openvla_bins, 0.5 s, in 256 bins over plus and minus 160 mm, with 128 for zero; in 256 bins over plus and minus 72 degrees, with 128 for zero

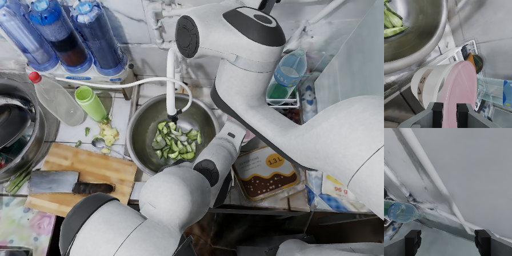R 177 -263 650, 66 -40 63, 27 -66 -70, 60. L 144 21 931, 39 -33 86, 36 -80 -47, 14. Camera 1009, 0 -38 -93

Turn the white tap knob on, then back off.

128 128 128 128 128 128 195 121 137 121 126 127 128 133
